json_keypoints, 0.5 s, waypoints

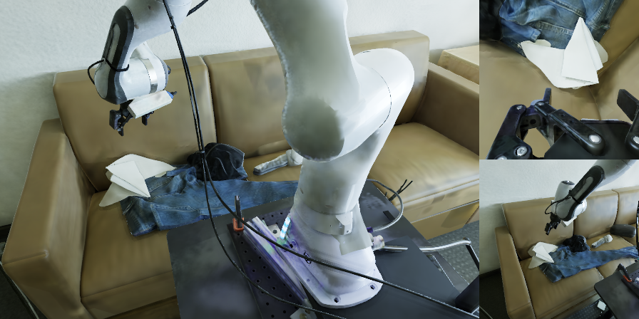R 605 352 330, 18 16 -97, -51 86 5, 89. Camera -319 281 918, 72 -24 -65, -32 -95 0
{"arm": {"points": [583.4, 332.7, 446.6, 632.2, 305.5, 327.3, 576.9, 399.0, 333.0]}}

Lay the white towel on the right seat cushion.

{"arm": {"points": [550.4, 393.9, 307.5, 624.3, 383.2, 199.0, 549.1, 461.6, 194.5]}}
